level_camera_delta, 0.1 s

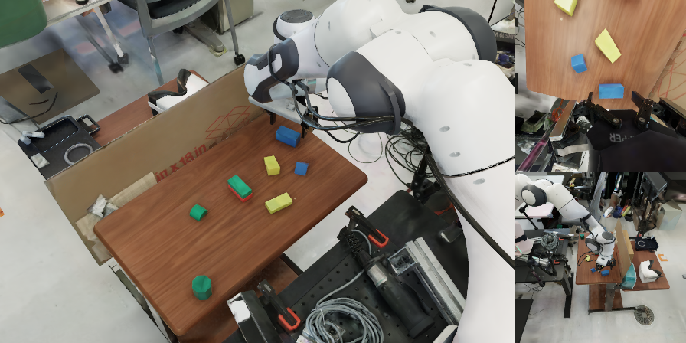R 80 928 847, 0 100 -1, -86 0 51, 88. Camera 972, 0 79 61, 100 0 0

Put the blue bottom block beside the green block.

R499513503501500500501
